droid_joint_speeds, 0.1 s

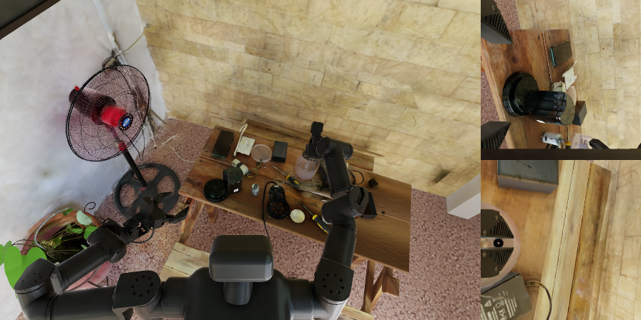R joints -76 -29 50 -36 -82 63 -28, 693 -356 91, 43 -7 -90, -18 -98 -1, 11. L joints -80 98 -115 -124 64 -8 -6, 423 247 140, 70 -58 -42, -64 -77 0, 99. Camera -98 0 1244, 55 -1 -83, 0 -100 1

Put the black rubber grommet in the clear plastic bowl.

[0.06, 0.04, 0.08, 0.12, 0.12, -0.20, 0.22, 1.00, 0.00, 0.00, 0.00, 0.00, 0.00, 0.00, 0.00, 0.09]
